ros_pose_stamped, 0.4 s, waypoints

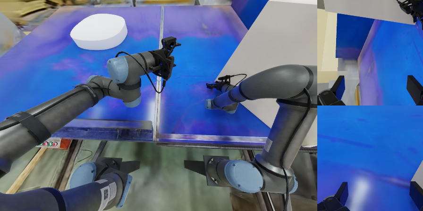R 677 -469 21, 80 20 -56, 25 -97 2, 87. L 505 -84 438, 63 -72 -29, -29 14 -95, 87. Camera 70 1 749, 47 2 -88, -1 -100 -3
right_pose: {position: {x: 0.6770, y: -0.4686, z: 0.0208}, orientation: {x: -0.876, y: -0.117, z: -0.465, w: 0.052}}
right_gripper: {position: 0.0871}
left_pose: {position: {x: 0.5054, y: -0.0843, z: 0.4375}, orientation: {x: -0.329, y: 0.734, z: -0.569, w: 0.172}}
left_gripper: {position: 0.0869}

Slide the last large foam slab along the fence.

right_pose: {position: {x: 0.6822, y: -0.4758, z: 0.0217}, orientation: {x: -0.876, y: -0.118, z: -0.465, w: 0.049}}
right_gripper: {position: 0.0876}
left_pose: {position: {x: 0.5055, y: -0.0841, z: 0.4375}, orientation: {x: -0.329, y: 0.734, z: -0.569, w: 0.172}}
left_gripper: {position: 0.0873}
